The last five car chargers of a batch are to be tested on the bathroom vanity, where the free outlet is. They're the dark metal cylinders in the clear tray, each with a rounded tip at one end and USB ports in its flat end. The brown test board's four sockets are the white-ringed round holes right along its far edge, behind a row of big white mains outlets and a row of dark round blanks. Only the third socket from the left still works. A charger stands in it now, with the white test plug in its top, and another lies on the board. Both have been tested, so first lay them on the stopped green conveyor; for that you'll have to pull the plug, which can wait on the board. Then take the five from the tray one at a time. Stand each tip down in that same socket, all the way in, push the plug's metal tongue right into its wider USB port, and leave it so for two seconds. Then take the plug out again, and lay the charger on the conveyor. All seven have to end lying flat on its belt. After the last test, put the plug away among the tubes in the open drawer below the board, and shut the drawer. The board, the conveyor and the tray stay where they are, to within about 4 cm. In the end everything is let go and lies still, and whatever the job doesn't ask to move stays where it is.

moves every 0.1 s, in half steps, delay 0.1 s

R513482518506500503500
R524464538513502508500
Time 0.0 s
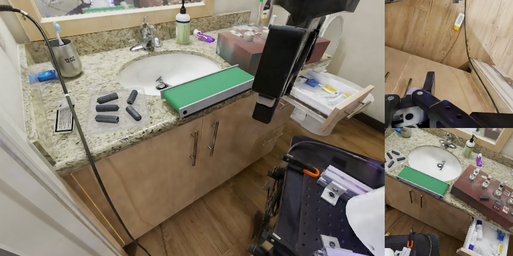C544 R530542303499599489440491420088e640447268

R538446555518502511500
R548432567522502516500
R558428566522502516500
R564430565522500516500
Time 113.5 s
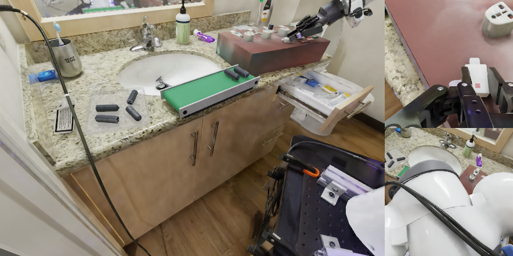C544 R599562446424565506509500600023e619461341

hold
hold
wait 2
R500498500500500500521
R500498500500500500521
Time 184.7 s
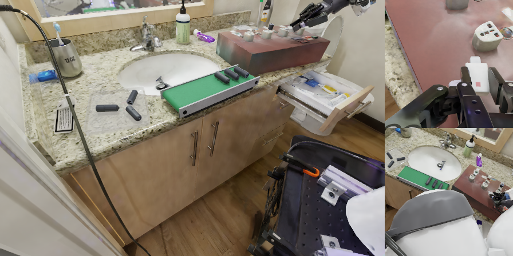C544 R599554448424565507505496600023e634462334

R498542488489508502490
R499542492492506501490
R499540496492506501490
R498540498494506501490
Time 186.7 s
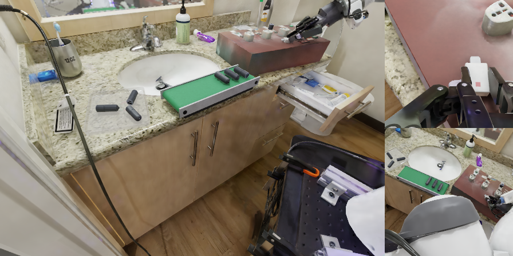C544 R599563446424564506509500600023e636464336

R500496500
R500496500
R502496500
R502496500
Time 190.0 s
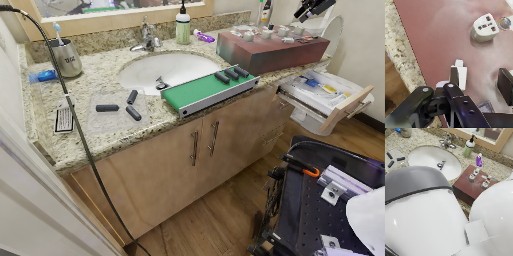C544 R601545449447585504497493600044e626456332

R486462548515488444500
R483468556515488446500
R480470562517488446500
R477478567517486446500
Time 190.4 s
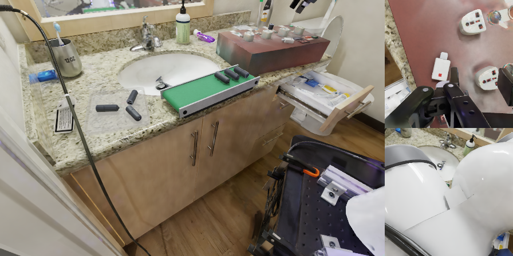C544 R598540455472596506487490599044e618454333

R474484573517486448500
R471496576517486448500
R471506578516484450500
R471518578514484450500
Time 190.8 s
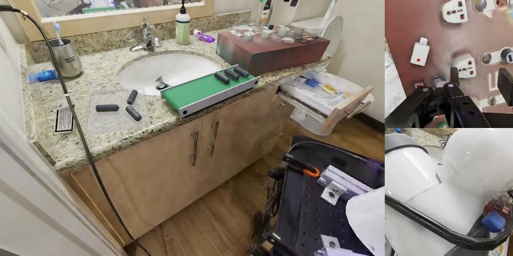C544 R594537462498599512478488597044e611456336

R473524577514484450500
R476534573512484449500
R477540567512484449500
R480546560513484447500
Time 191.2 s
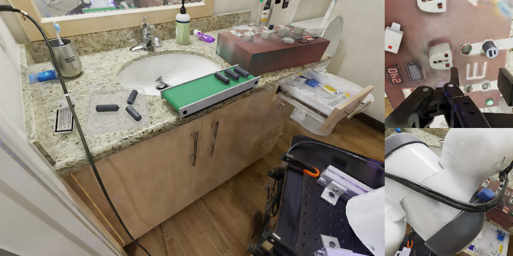C544 R591541471522596519468489594044e603462343

R483550552513484447500
R487552544513482447500
R487554541513482447500
R492554535512482449500
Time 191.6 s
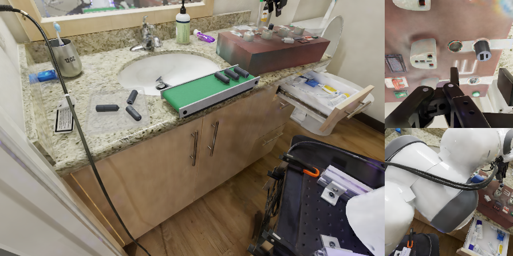C544 R590550477545586526460494591044e595468348

R493550531511482455500
R492536525507484467500
R496526524505488479500
R502518525504490486500
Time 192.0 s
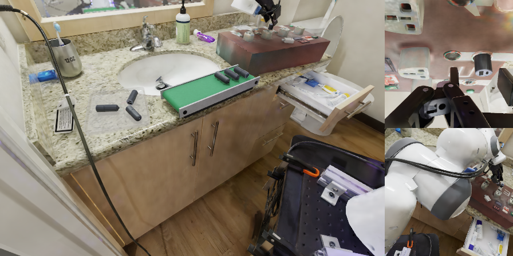C544 R590558479560573531455500589044e589474351

R504512527504490490500
R498508524503490494500
R492508523503490496500
R490510523505490497500
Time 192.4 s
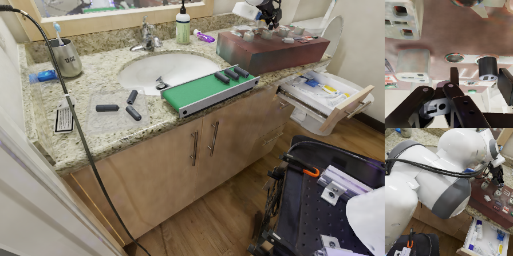C544 R593561480563571531455501589044e589476352

R492512525504490499500
R492514525502490498500
R494516523502490498500
R490514523502490498500
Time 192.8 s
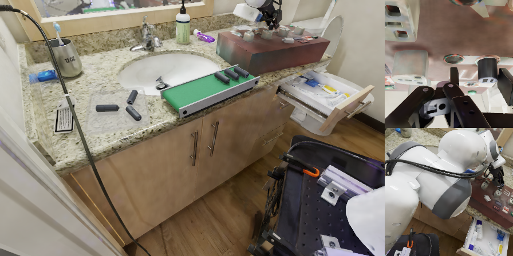C544 R595562481564570532455501589044e589477352

R489510520502490498500
R485506520502490498500
R483502518502490498500
R483502518502490498500
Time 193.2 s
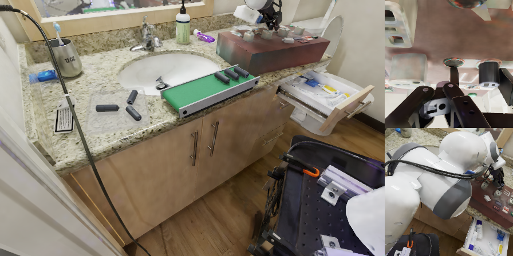C544 R595563482564570532455501589044e589478353

R483500518502490498500
R486502514502492498500
R491500509500494498500
R493500505
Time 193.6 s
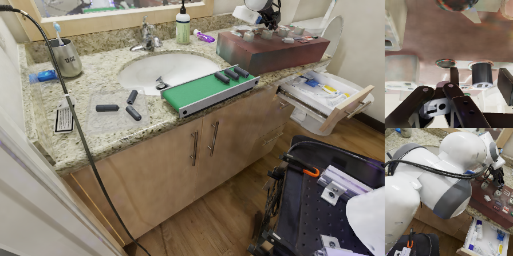C544 R594563483563570535452500588044e588478353

hold
hold
hold
hold
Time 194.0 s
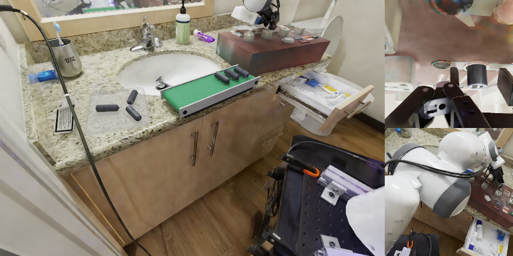C544 R593563484563569535451500587044e588478353

hold
hold
hold
R500502498500500502460
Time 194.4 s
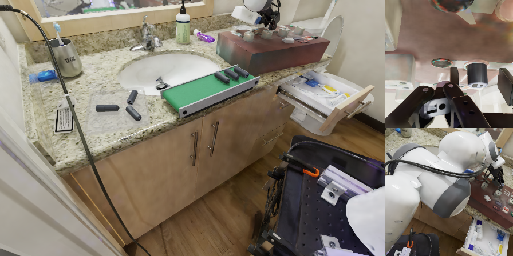C544 R593563484563569535451500587044e588478353

R500502498500500502460
R500502498500500502460
R500502498500500502468
R500502498500500502477
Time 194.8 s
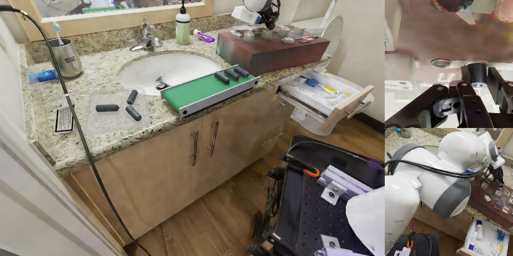C544 R593563484563569536451500587022e588478353

R500502498500500502479
R500502498500500502479
R500502498500500502479
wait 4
R500490498
R500480498
R500468498
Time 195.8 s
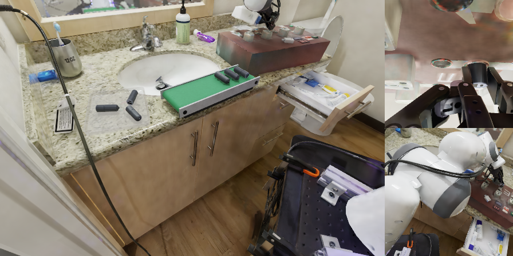C544 R593563484563570535451500587021e588478353

R500456498
R500442498
R498430498
R495420491500494498490
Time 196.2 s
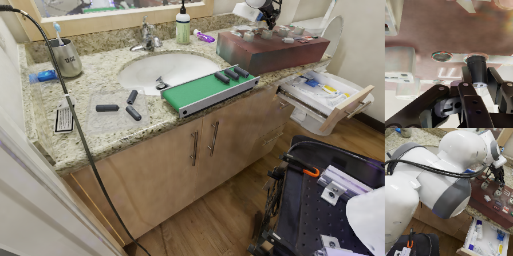C544 R594561484562571535451500587021e588477352

R490414486498490498490
R476410472498476502490
R467412456495466503490
R459428430491458505490
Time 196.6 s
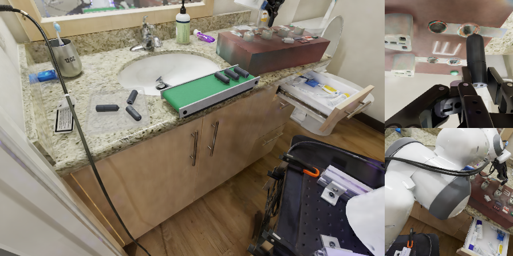C544 R591550485558571540444499583021e590471349

R458442412489456504490
R454458397487454506490
R453470391485456508490
R451480387481456507490
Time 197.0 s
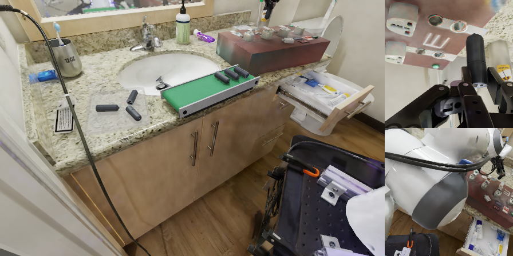C544 R583542478544575550426499567021e593459339

R451484389478458509490
R451490391476458508490
R451492393476460508490
R452496395475460506490
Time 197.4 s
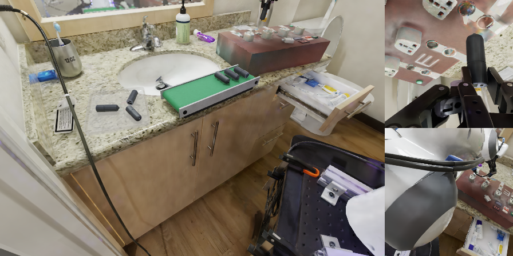C544 R574541466527582550413499549021e597451328

R452498397473460506490
R450500399471462505490
R449502403469462503490
R451504405469464503490
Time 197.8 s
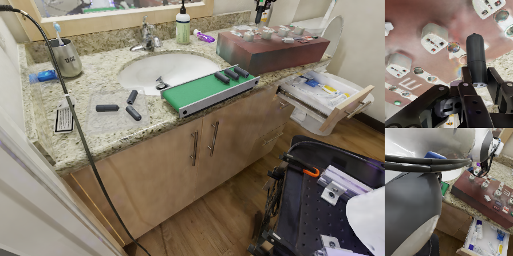C544 R565541453513589543405499530021e598446321

R453506403465464500490
R453508399464466500490
R453508399462466498490
R452508399460466496490
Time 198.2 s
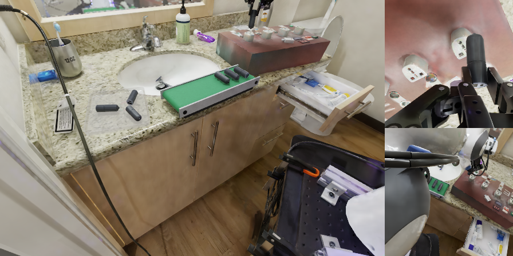C544 R556543442502595531401498512021e598445317

R451510401459468493490
R451510405457468493490
R448508410457468493490
R443508414455470493490
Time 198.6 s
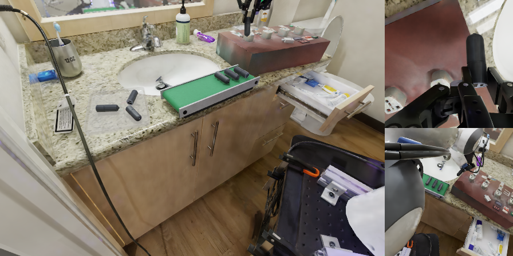C544 R549546428500599513400500496021e597444316

R438512419455470493490
R436518421455470491490
R435520425455470491490
R437522425453470488490
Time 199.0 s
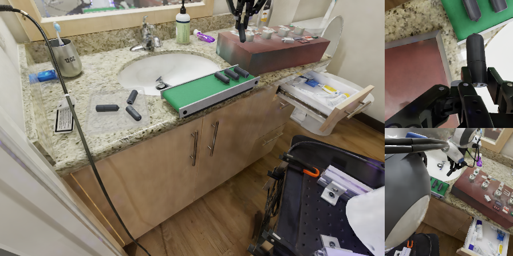C544 R541548416503600494402501480021e594446319

R437522425454472486490
R439522427454474484490
R440524430455474480490
R444526432455474479490
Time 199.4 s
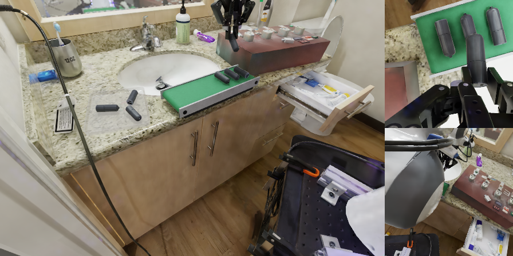C544 R532553404510596474406501466021e590451327

R446530434455474477490
R453536442457474475490
R458542449458472473490
R465548456460472473490
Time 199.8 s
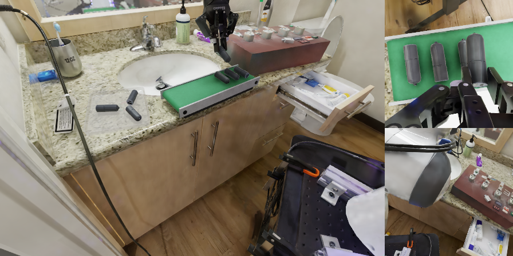C544 R524558392521588457411499454021e583460336

R469550467464476474490
R481538481473482477490
R489530492481486481490
R496522497486488484490
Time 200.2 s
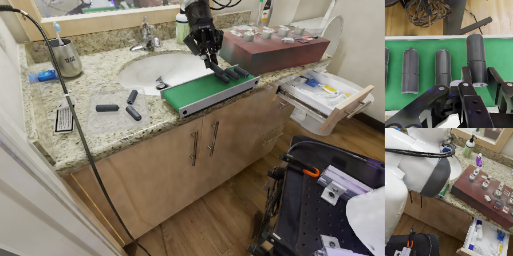C544 R518567386533577446416497445021e575472344

R504508503490492484490
R508504503494494487490
R510506504498494488490
R512508504500494488490
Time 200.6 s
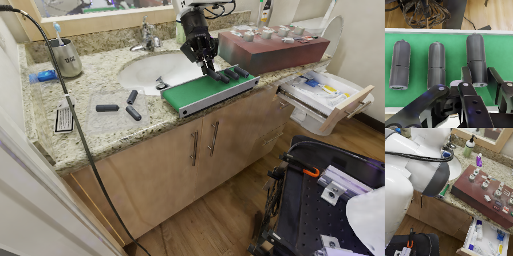C544 R517571385535574443418495443021e572479347

R514508502500494488490
R512508504500496488490
R512510504502496488490
R509512506502496488490
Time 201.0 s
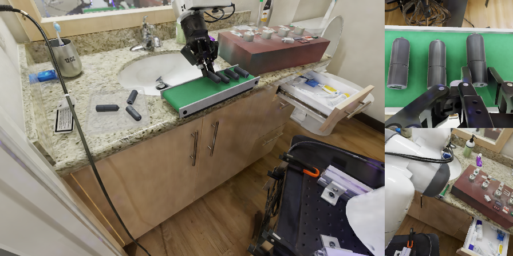C544 R517573385536573442418495443021e571480348

R509514506502496488490
R507510505504496488490
R507506507504496488490
R507500507504496488490
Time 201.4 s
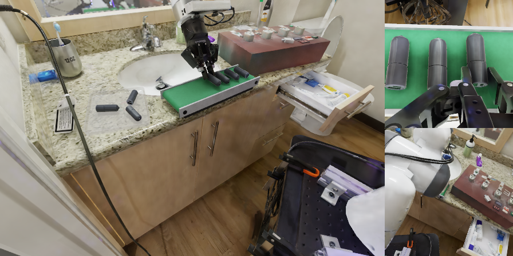C544 R518575385536573441418495443021e571481348

R507498509504496490490
R507498507504496490490
R507498507504496490490
R506498503504496490490
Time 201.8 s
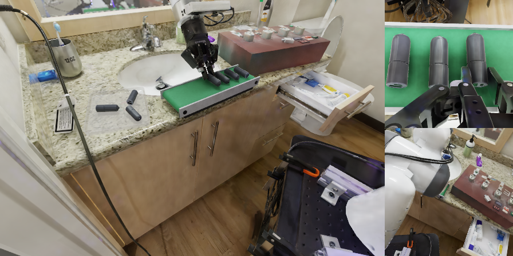C544 R518575385537573442418496443021e571481348

R504496501501498492490
R504494499499498494490
R504494499
R504496499
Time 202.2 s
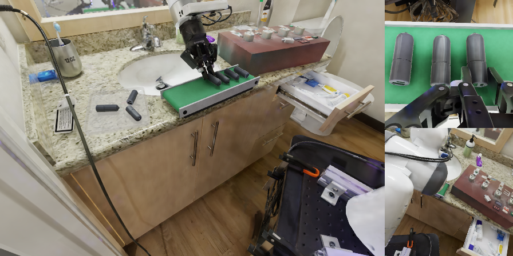C544 R518575386540572444419499441021e569482348

hold
hold
hold
hold
R500500498500502500514
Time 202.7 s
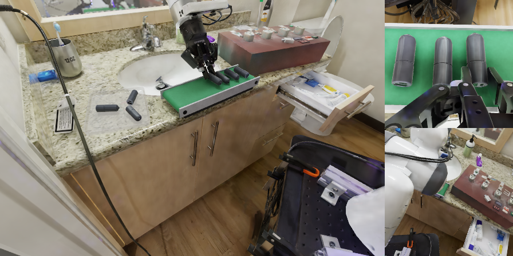C544 R518575386541572444419500441021e569483348

R500500498500502500510
R500500498500502500510
hold
hold
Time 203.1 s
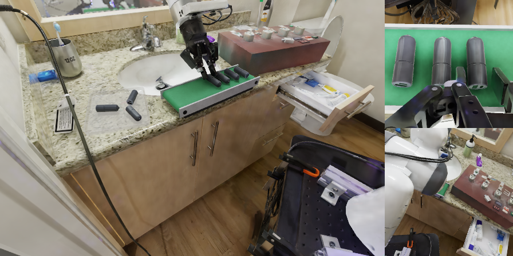C544 R518575386541572444419500441031e569483348

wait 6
R491484507
R483468518
R474458522501492504500
R466454523505482507500
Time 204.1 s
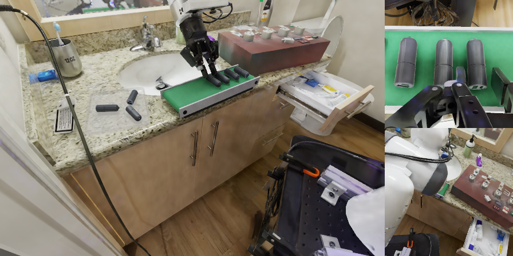C544 R518573387541572444419500442031e568483348

R459464514510468512500
R459474505514454514500
R460480496516446517519
R461484494519444517519
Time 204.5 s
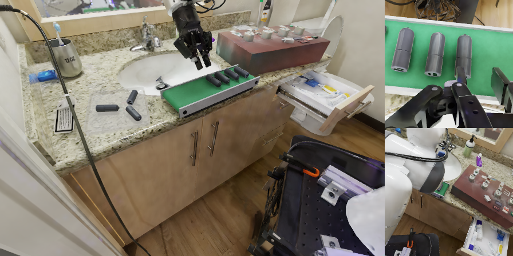C544 R512568387542576450426497433032e567481346

R465488488519442519517
R470490487519440519508
R474494486518440517500
R476494484516440517500
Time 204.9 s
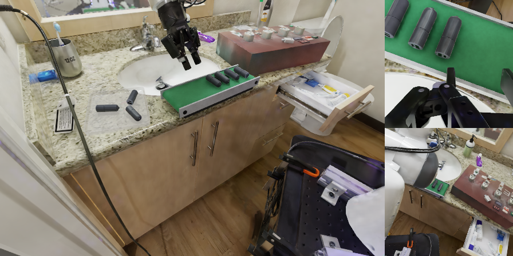C544 R504566385545583467446496416051e565475341

R476496484514438516500
R476498484512438516500
R476498484510436514500
R474498484510436514500
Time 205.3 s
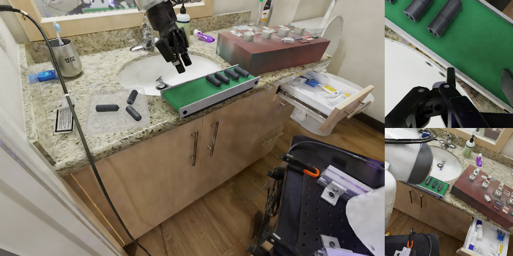C544 R498567381544588483470496405051e566469335

R472498483508436513500
R470496483508436511500
R470496485507436509500
R468496485507436507500
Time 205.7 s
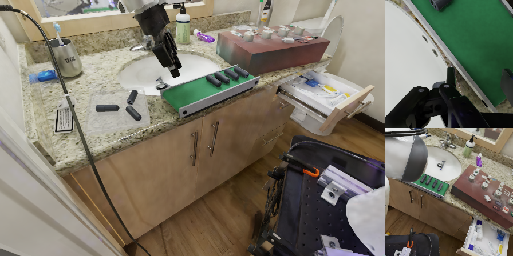C544 R493567377542591496498496400051e566465331

R468496487507434505500
R466498486506434503500
R464498484506434503500
R462498484506434503500
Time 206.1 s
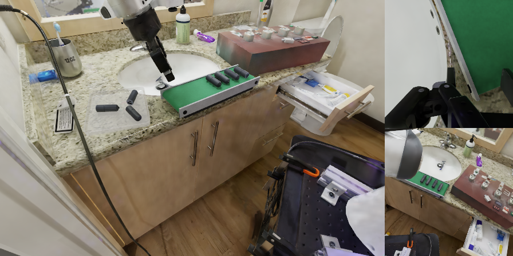C544 R487568373539592508527497404051e566462328

R462498486506434501500
R462496486509436497500
R462496486511436496500
R460496483511436494500
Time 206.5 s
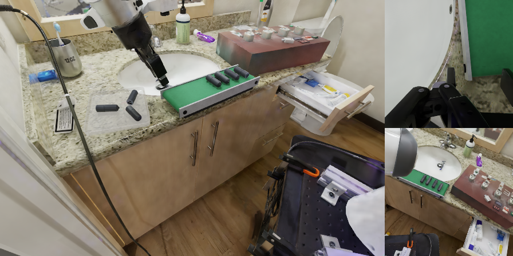C544 R481570369535591522556498417051e564462325

R458498483513436494500
R458498483513436494500
R458498483515436494500
R458498483515436492500
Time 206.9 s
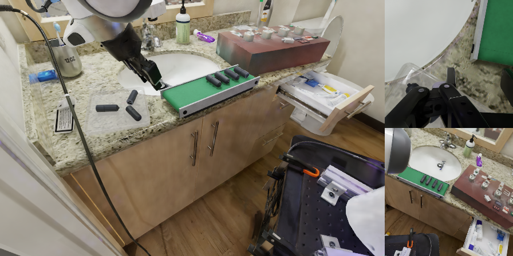C544 R475571365531589534574499433051e562461323

R458498483517438493500
R456498483519438493500
R456498483521438493500
R458500483523440494500
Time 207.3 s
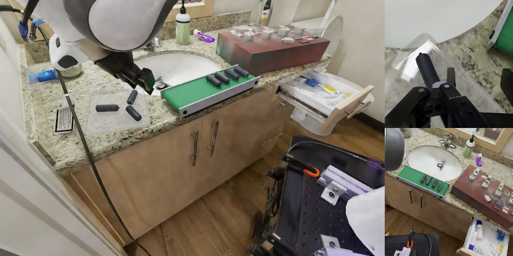C544 R469573362523585548590500456051e560461321

R469496489519454495500
R475496492519458495500
R474496496517460497500
R474496498517460497500
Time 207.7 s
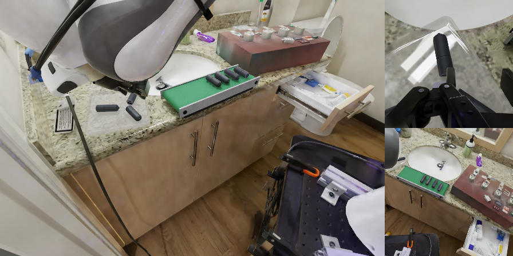C544 R465575359514579559597501475051e559461318

R482494499512468498500
R484494499512472498500
R484494499512472498500
R482496499512470498500
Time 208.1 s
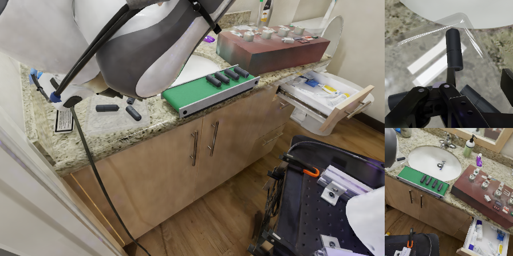C544 R462576358508576565599501487051e558461317

R480498497512470498500
R483498495511470498500
R486494498509478497500
R490490498506484499500
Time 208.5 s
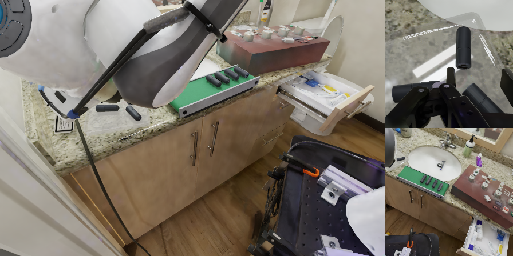C544 R460578358502572569600500497051e557461317

R490488500504486499500
R492486501504488499500
R492488501502488498500
R492488501502490498500
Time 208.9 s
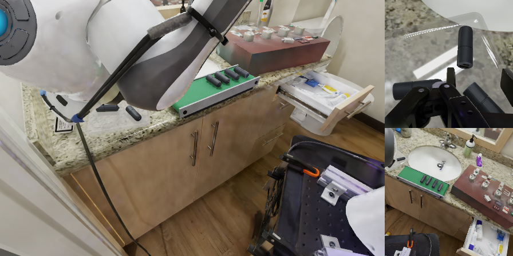C544 R460578358500572570600500499051e557461316

R494488499502492500500
R498490498502494500500
R500494498
hold
